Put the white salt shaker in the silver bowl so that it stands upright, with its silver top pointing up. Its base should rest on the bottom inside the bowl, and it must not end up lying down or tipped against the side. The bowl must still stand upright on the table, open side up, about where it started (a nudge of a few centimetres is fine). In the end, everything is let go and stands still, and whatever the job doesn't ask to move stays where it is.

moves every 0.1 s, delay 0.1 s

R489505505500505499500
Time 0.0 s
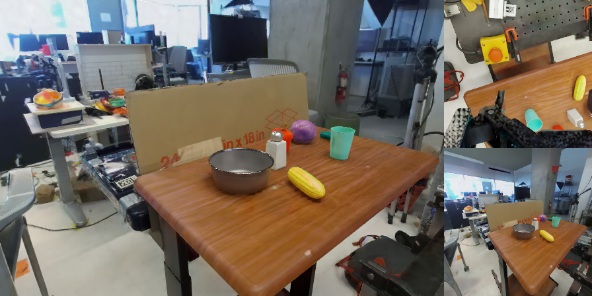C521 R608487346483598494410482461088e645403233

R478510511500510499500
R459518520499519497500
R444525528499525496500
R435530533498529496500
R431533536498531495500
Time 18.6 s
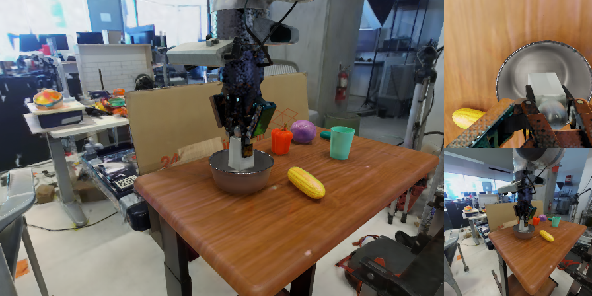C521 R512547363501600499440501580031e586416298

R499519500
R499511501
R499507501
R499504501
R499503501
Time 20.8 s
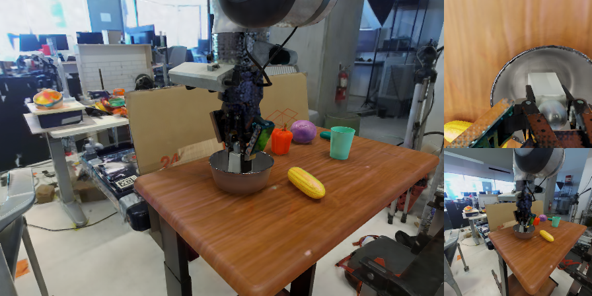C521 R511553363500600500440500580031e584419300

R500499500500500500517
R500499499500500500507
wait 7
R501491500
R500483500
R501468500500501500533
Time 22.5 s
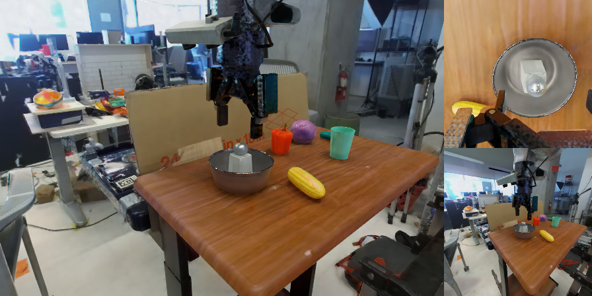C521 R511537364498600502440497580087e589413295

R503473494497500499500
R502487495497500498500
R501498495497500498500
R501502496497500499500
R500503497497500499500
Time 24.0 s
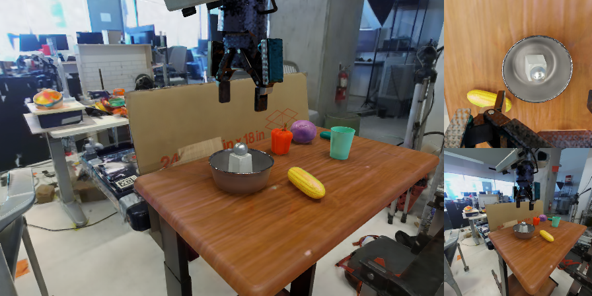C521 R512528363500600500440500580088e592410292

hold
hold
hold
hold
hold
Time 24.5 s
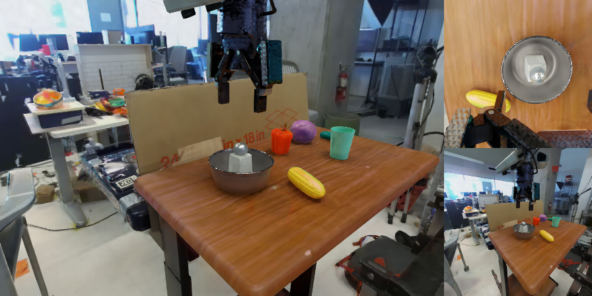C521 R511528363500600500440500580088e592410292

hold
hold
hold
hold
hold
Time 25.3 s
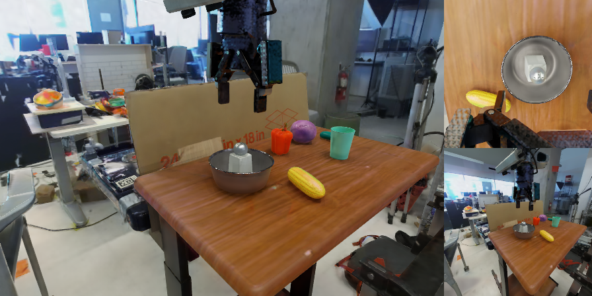C521 R511528363500600500440500580088e592410292

done
